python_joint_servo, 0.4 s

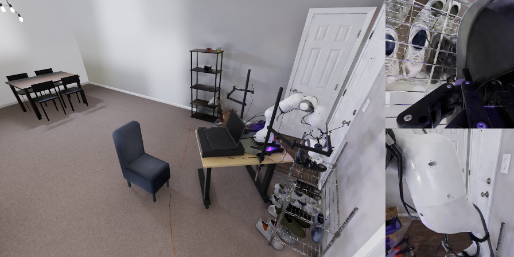R joints -55 42 2 -129 50 153 -79, 289 -329 -75, 20 31 -93, 33 87 37, 13. Camera -1028 -1585 1211, 9 85 -52, 99 -11 0
arm.servo_j([-0.964, 0.730, 0.039, -2.243, 0.866, 2.674, -1.380])
arm.gripper.move(0.013)

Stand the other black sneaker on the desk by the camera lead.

arm.servo_j([-0.926, 0.669, 0.009, -2.276, 0.820, 2.632, -1.312])
arm.gripper.move(0.000)
